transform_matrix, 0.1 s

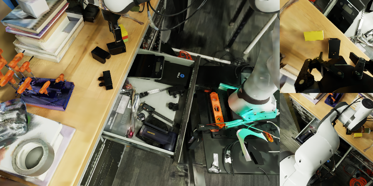R 632 -161 431, 0 0 -100, -44 90 0, 85. Camera 466 479 1037, 4 -51 -86, -100 -8 0
matrix: -0.899 -0.438 -0.004 0.632 -0.438 0.899 0.001 -0.161 0.003 0.002 -1.000 0.431; gripper: 0.085

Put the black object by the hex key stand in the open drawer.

matrix: -0.899 -0.438 -0.003 0.632 -0.438 0.899 0.001 -0.160 0.002 0.002 -1.000 0.411
